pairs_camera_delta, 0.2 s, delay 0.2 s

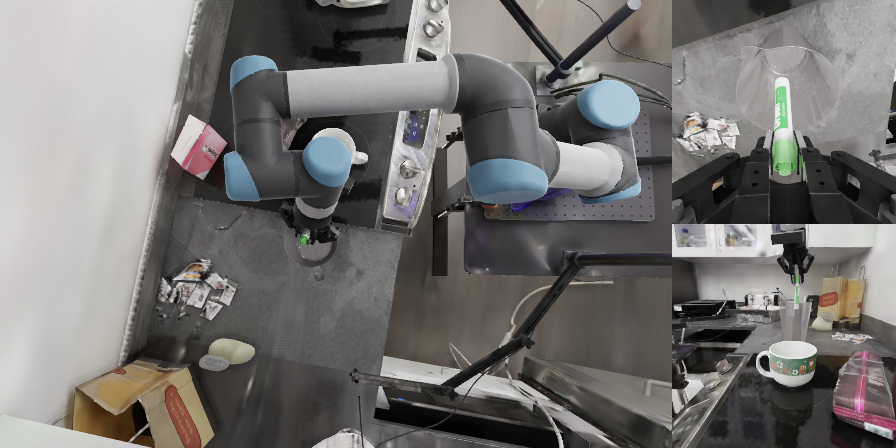R -64 25 921, -18 44 88, 90 44 -4, 16. Camera 1186, 0 -9 -100

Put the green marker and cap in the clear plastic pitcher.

position x=-1 y=+9 z=+32 rotation rx=+1.4 ry=+1.0 rz=-0.4 grip=-16
